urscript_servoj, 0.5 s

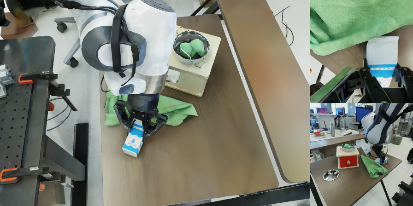R joints 29 53 -26 -102 -1 138 126, 580 -23 26, -18 -39 -91, 91 -41 0, 37. Camera 613 -237 624, 3 46 -89, 100 -6 0
servoj([0.5133, 0.9282, -0.4585, -1.7864, -0.0253, 2.4059, 2.1961])
rq_move(149)

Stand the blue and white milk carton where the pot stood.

servoj([0.5156, 0.8757, -0.4777, -1.8216, -0.0360, 2.3927, 2.1768])
rq_move(254)
